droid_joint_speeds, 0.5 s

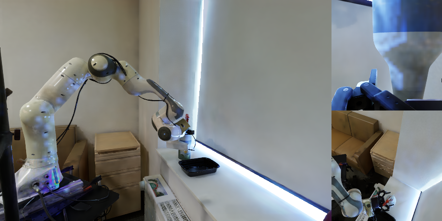R joints -30 40 -19 -104 124 116 -142, 639 -453 241, 98 4 -18, -4 100 0, 89. Camera -383 -814 522, 89 44 -13, 45 -89 2

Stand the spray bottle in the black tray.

[-0.01, -0.01, 0.01, 0.00, 0.00, 0.00, 0.00, 0.00]
